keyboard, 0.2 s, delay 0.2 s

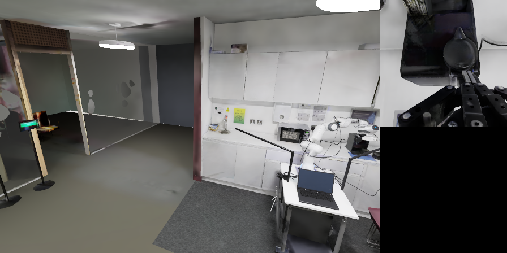R 2267 889 2346, 32 62 72, -91 0 41, 0. Camera 1160, 0 30 95, 100 0 0

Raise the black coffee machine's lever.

> d8 f19 w21 q1 x1
